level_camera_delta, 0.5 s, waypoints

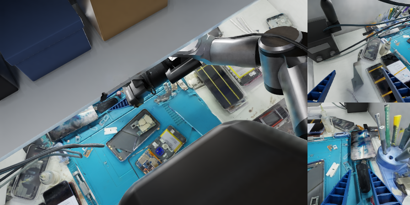R -138 766 259, -79 50 -37, -43 -1 90, 37. L -402 638 -136, -15 56 81, 98 1 17, 101. Camera 793, 0 95 32, 100 0 0

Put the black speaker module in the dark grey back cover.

R486500505499503502497
